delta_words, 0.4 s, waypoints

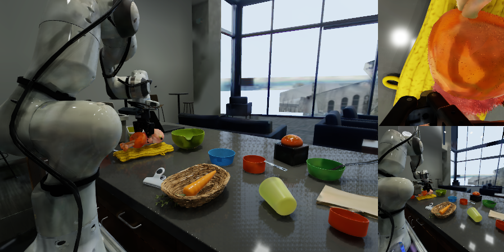R -236 272 1003, 1 100 -1, -78 1 62, 61. Camera 342, 0 20 98, 100 2 0

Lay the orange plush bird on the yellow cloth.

R down 13 tipaway 0 open 27
